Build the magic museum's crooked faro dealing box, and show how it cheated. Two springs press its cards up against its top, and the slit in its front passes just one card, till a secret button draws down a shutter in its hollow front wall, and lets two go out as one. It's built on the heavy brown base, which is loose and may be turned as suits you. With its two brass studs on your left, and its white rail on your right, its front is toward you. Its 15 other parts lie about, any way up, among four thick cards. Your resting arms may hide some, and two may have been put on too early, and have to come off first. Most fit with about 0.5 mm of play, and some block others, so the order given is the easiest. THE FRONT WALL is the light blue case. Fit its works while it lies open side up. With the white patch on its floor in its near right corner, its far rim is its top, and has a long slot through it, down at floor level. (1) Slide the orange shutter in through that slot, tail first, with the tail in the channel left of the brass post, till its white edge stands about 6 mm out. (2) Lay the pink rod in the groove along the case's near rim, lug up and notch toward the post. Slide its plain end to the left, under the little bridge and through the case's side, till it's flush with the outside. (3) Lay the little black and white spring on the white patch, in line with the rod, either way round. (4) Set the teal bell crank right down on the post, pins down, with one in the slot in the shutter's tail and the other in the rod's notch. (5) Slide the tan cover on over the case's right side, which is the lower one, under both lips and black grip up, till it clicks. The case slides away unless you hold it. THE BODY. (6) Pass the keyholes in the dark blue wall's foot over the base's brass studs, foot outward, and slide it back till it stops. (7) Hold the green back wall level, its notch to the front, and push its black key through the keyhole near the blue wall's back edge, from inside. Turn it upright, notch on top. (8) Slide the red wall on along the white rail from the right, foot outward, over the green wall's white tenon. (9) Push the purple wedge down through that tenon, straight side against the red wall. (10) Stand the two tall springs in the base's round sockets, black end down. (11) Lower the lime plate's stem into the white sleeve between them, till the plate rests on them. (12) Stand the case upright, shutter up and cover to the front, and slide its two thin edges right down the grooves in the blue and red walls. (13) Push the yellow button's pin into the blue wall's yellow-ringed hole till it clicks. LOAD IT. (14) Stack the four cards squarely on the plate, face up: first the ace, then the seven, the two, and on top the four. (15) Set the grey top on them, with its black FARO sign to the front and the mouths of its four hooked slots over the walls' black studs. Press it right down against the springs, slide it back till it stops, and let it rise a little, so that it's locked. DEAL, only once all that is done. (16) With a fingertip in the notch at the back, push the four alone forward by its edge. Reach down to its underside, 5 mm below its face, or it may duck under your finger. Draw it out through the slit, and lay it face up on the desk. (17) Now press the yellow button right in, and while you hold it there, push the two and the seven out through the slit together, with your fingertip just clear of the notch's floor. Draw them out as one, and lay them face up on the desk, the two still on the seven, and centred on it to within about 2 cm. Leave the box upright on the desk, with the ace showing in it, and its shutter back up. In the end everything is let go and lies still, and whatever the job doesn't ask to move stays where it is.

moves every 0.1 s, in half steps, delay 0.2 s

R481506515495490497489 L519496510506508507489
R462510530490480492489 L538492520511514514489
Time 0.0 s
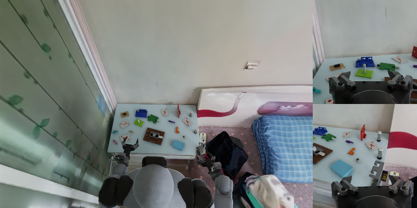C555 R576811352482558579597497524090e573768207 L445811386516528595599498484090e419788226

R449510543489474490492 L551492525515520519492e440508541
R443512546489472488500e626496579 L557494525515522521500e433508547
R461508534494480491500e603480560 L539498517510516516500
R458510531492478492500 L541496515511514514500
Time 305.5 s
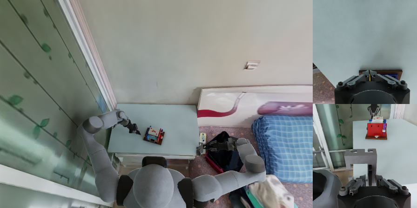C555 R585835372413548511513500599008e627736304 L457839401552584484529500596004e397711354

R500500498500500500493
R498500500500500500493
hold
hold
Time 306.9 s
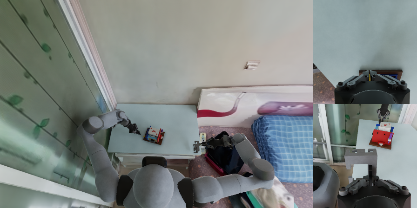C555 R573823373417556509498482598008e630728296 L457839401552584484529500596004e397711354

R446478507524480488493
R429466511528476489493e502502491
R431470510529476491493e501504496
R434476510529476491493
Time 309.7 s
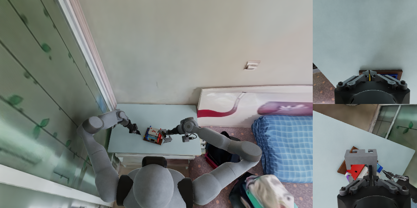C555 R504805387443581516422454457008e618724324 L457839401552584484529500596004e397711354

R465502510520470489493e468458545
R469504509520468487493
R471508509518470488493
R469510509516470490493e459462543
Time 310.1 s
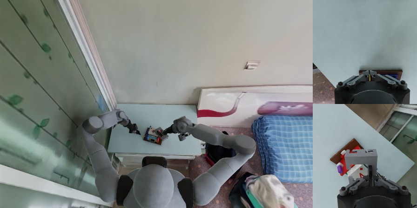C555 R496805389445582516433468433008e612719332 L457839401552584484529500596004e397711354

R467510510516468490493e453448544
R475512514519470485493
R476512512516472488493
R485508506509482494493e464458523
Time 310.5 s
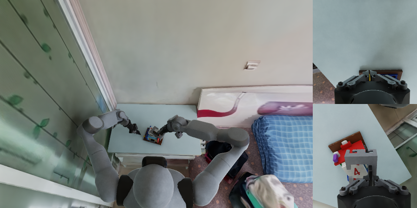C555 R489807390449585514448483416008e604713340 L457839401552584484529500596004e397711354

R490506511509486494493e461446519
R492506510510484491493
R489508507509486494493
R491506506505488495493e466464514
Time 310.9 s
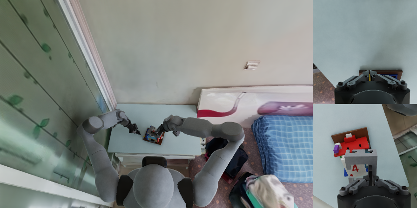C555 R485809391451586513460491409008e596706345 L457839401552584484529500596004e397711354

R493504506503492497493e468456512
R498502511505492497493
R498508507505490495493
R491506506507488494493
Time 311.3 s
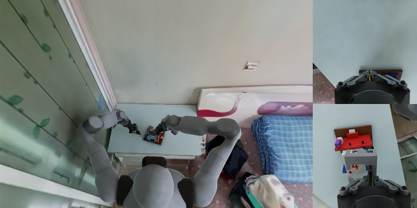C555 R483810392452587512467495406008e591700347 L457839401552584484529500596004e397711354

R493502506505490497493e471470507
R499500504e480474503
R503500505
R503500503
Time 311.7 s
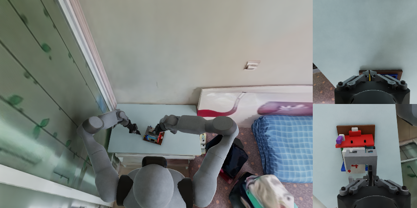C555 R482811392453588512474499403008e587698349 L457839401552584484529500596004e397711354

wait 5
R500504500
R500510500
R500510498
R500514498
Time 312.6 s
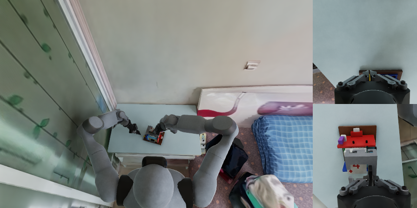C555 R482811393453588512473499404008e586697349 L457839401552584484529500596004e397711354

R500514498e487492505
R501514498e486488503
R502510501
R500512502
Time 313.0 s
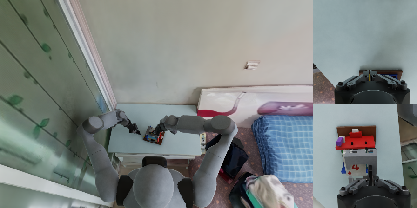C555 R482814392453588512473499404008e585697349 L457839401552584484529500596004e397711354

R500510500
R501514496
R500514498
R501512498
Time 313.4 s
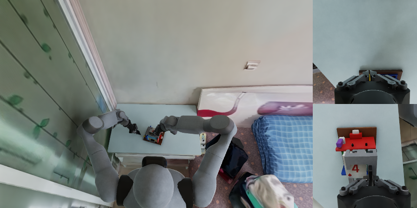C555 R482815393453588512473499404008e584697350 L457839401552584484529500596004e397711354

R500510500
R500510500
R500512498
R500510498
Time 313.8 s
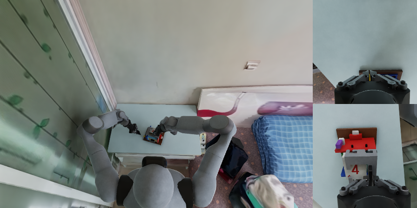C555 R482817392453588512473499404008e584698350 L457839401552584484529500596004e397711354

R500512500
R500514500
R500514498
R500510498
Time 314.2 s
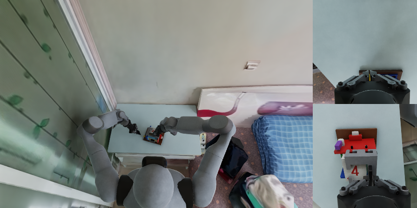C555 R482819392453588512473499404008e584699351 L457839401552584484529500596004e397711354

R500510498
R500510500
R501512498
R501512498
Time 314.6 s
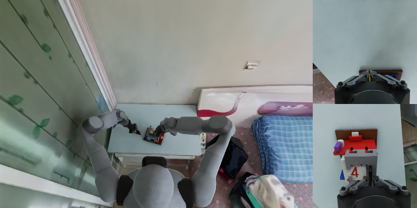C555 R482820392453588512473499404008e583700351 L457839401552584484529500596004e397711354

R501514498
R501516498
R501518498
R501516498
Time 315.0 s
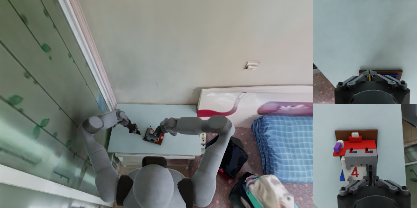C555 R482821392453587512473499404008e583701352 L457839401552584484529500596004e397711354

R503514497
R503510497
R503508497
R501506498
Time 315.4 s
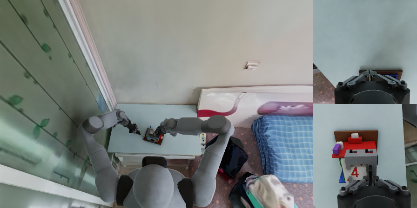C555 R482823392453587512473499404008e583702352 L457839401552584484529500596004e397711354

R501506498
R501506498
R501504498
hold
hold
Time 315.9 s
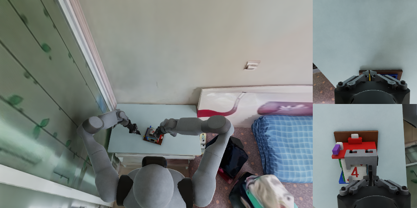C555 R482824392453588513473500404008e583702352 L457839401552584484529500596004e397711354

R501504498
R501504498
R500506500
R500506500
R500506500
hold
R500504500
R500504500
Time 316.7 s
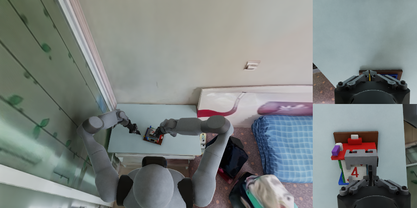C555 R482825392453588512473499404008e582703353 L457839401552584484529500596004e397711354

hold
R500500500
hold
R500498500
R500496500
hold
R500498502
R501498506
R502498508
R503498512
R504498516
R504498518
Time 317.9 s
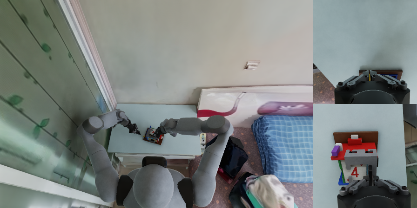C555 R482825393453588512474499404008e582703353 L457839401552584484529500596004e397711354

R504498518
R504498518
R503498514
R502498508
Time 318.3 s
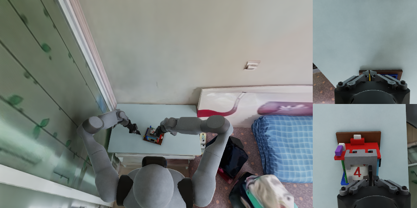C555 R483825395453588512474499404008e582703353 L457839401552584484529500596004e397711354

R501498506
R501498506
R501498506
R501498506
R501498504
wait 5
R500496502
R500494500
R500494500
R500496500
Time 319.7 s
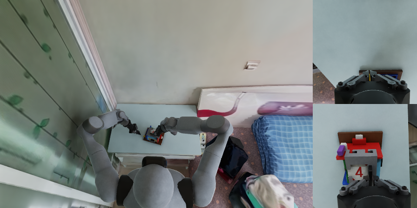C555 R483824395453588512474499404008e582702353 L457839401552584484529500596004e397711354

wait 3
R500498500500500500514
R500500500500500500513
R498500500500500502510
R495500495
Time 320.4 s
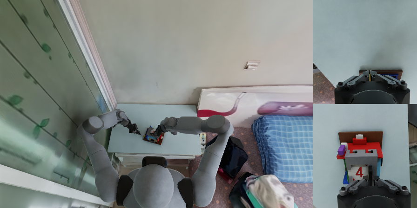C555 R484824396454588513473500404018e582702352 L457839401552584484529500596004e397711354

R497502495
R497502495
R497502497
R503488495
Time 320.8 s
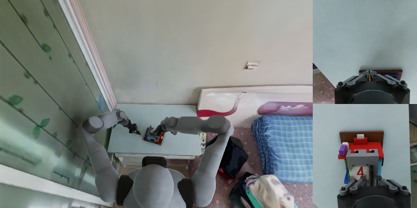C555 R484824396453587513473500404020e583702352 L457839401552584484529500596004e397711354

R511474493
R514460505501500496500
R511454514498500492500
R507466539496500484481
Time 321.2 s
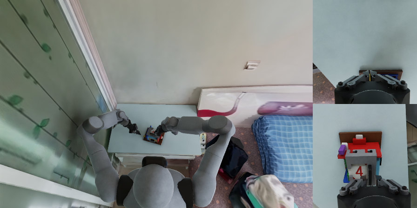C555 R486820395454588512473500404020e582699352 L457839401552584484529500596004e397711354

R508484568497502478481
R503490555499502486490
R503504547500502490500e446486515
R505520540497500488500e441494518
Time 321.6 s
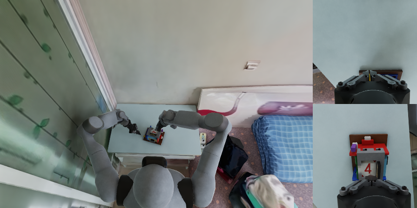C555 R487816403465593509473500404000e575695353 L457839401552584484529500596004e397711354

R504522542499500488500
R506516535500502492500
R502520518499500494500
R502520508
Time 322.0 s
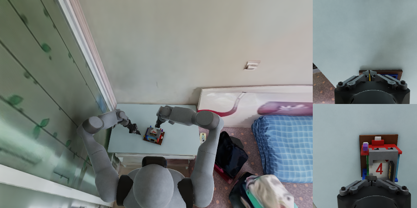C555 R488820410471595508473500404000e567695356 L457839401552584484529500596004e397711354

R501520504499500496500
R501516504
R499512504
R501514504499500496500
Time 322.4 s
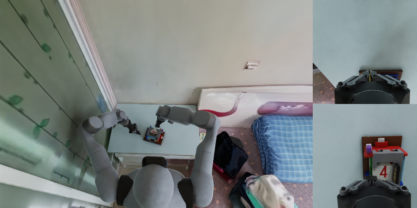C555 R488823411474596507473500404000e563697358 L457839401552584484529500596004e397711354

R501514504
R499512502
R500506502
hold
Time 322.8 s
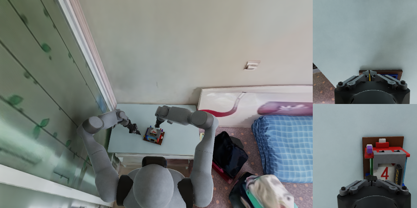C555 R488826412475597506473500404000e562698358 L457839401552584484529500596004e397711354

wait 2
R500506500
R500510500
R500512498
R500512500
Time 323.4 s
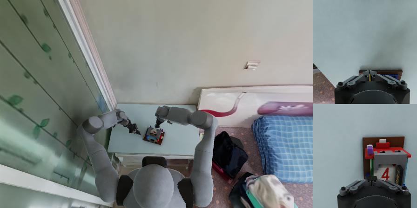C555 R488827411475597506473500404000e562699359 L457839401552584484529500596004e397711354

R500508498
R499506496
R498502492
R498502490
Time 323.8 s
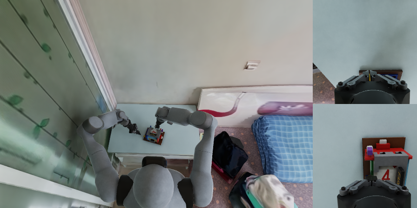C555 R488829411475597507473500404000e561700359 L457839401552584484529500596004e397711354

R495502489
R498500490
R497500488
R497498486
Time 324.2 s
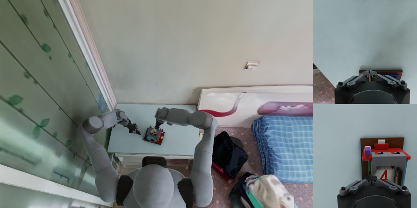C555 R487829410475597507473500404000e562700359 L457839401552584484529500596004e397711354

R496498484
R496498482
R496498482
R495500481
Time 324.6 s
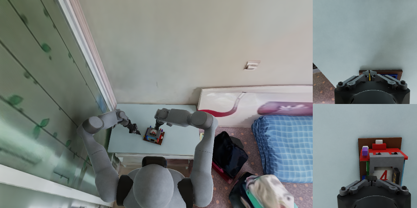C555 R487829408476597508473501404000e562700359 L457839401552584484529500596004e397711354

R492500477
R496500484
R498500484
R498500484
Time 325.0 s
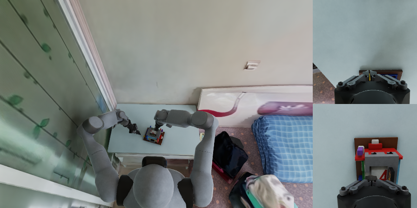C555 R486829405475597507473500404000e562699359 L457839401552584484529500596004e397711354

R496500484
R496498484
R498498484
R498500484e494490499
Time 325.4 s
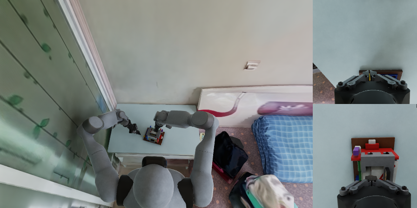C555 R485829403475597507473500404000e563699358 L457839401552584484529500596004e397711354

R498500484e492490500
R496500484
R496500482
R497500488
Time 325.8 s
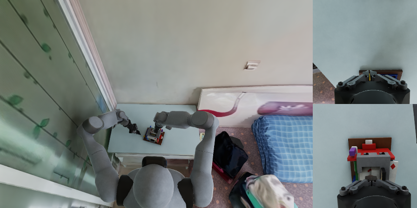C555 R485829401475597507473500404000e562697358 L457839401552584484529500596004e397711354

R498500492
R499500496
R499500496
R499500496
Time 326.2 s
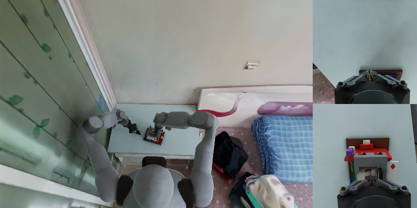C555 R484829400475597507473500404000e562697358 L457839401552584484529500596004e397711354

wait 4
R501482504
R502464508
R500452510500516498500
R502452508499530496500
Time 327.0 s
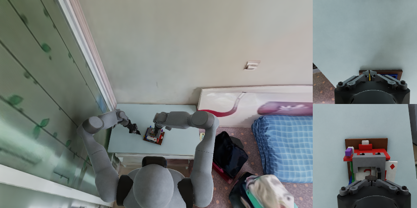C555 R484826399475597506474499404000e563695357 L457839401552584484529500596004e397711354

R496460501499534496540
R496468501500536498540e483466490
R497474497500534498540e475464490
R500478498501534496540
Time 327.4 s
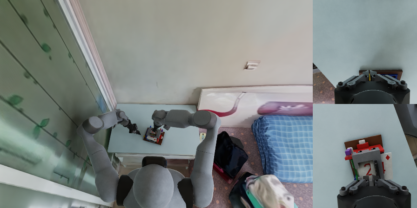C555 R484818399479597509449498414029e562691356 L457839401552584484529500596004e397711354

R496486491501536496540
R493486487501536498536
R492490483501534498521
R492492485503536497509
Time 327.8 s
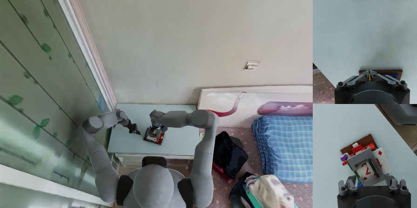C555 R484815397485598514428499431081e558686354 L457839401552584484529500596004e397711354

R489494480503536497500e502516508
R491496480504534499500e515530511
R488504474500536502500
R491506478500536500500
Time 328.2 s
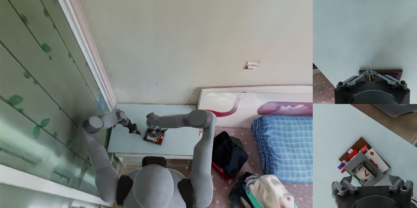C555 R483814394492598519412502453090e556686355 L457839401552584484529500596004e397711354

R490508484502536500500e504540516
R492512485504536501500e513556520
R489516480503538503500
R492516483502536501500
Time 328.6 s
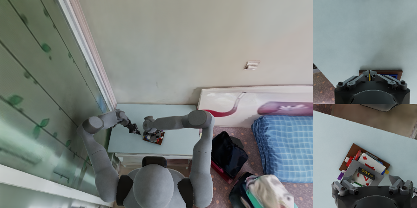C555 R482815390498597523402502479090e555692357 L457839401552584484529500596004e397711354

R493518489504536501500e495552515
R496520493504536501500e502562516
R494516493500522502500
R498512499502518501500
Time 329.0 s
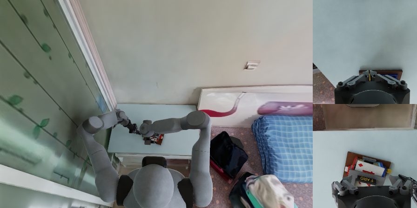C555 R481819387504597525400502507090e555699360 L457839401552584484529500596004e397711354

R499512502504520501500
R500514498502520500500e498536507
R500510500502516500500e501536506
R496512499502516501500
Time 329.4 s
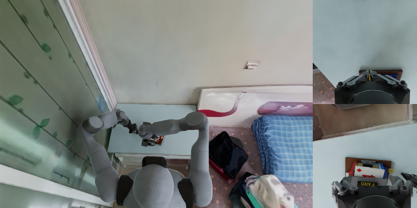C555 R481821386507596526402502520090e554705361 L457839401552584484529500596004e397711354

R501510504504518501500
R498512500502516501500
R500508500500510500500
hold
